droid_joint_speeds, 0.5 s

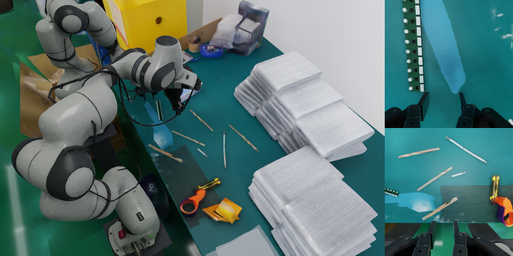R joints 7 -33 26 -135 14 107 26, 321 -89 371, 6 0 -100, -2 -100 0, 29. L joints -40 -1 40 -167 2 167 107, 341 342 40, 0 0 -100, -94 34 0, 48. Camera 28 -723 1190, 30 51 -81, 86 -51 0

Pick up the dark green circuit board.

[0.00, 0.00, 0.00, 0.00, 0.00, 0.00, 0.00, 0.67, -0.07, 0.21, -0.25, 0.21, -0.48, -0.04, 0.13, 0.45]
